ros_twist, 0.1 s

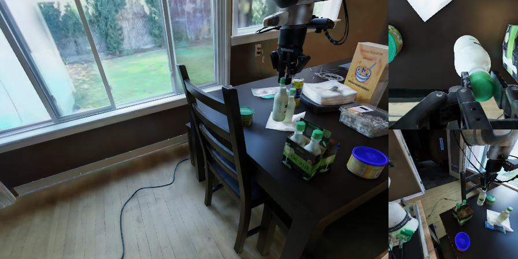R 548 -152 261, -1 -2 -100, -100 -1 1, 26. Camera 105 394 494, 77 -33 -54, -44 -89 -8

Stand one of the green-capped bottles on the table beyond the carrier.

twist: {linear: {x: 0.115, y: 0.066, z: -0.055}, angular: {x: 0.00, y: 0.00, z: 0.00}}
gripper: {position: 0.014}
